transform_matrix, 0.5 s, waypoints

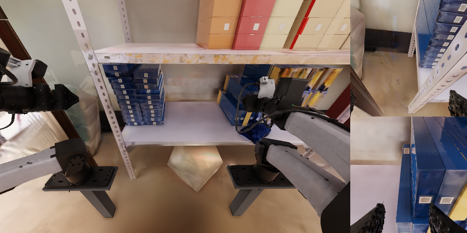R 260 -341 175, 96 0 -27, 0 -100 0, 45. L 111 344 249, 87 -6 -49, -1 -99 11, 92. Camera -236 -4 426, 82 -1 -57, -1 -100 0
right matrix: 0.273 0.002 0.962 0.260 0.002 -1.000 0.001 -0.341 0.962 0.002 -0.273 0.175; gripper: 0.045
left matrix: 0.494 -0.006 0.869 0.111 0.090 -0.994 -0.059 0.344 0.865 0.108 -0.491 0.249; gripper: 0.092

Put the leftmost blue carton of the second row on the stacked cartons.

right matrix: 0.278 -0.002 0.960 0.260 0.000 -1.000 -0.002 -0.341 0.960 0.000 -0.278 0.173; gripper: 0.044
left matrix: 0.521 0.021 0.854 0.107 0.032 -0.999 0.004 0.357 0.853 0.025 -0.521 0.236; gripper: 0.094
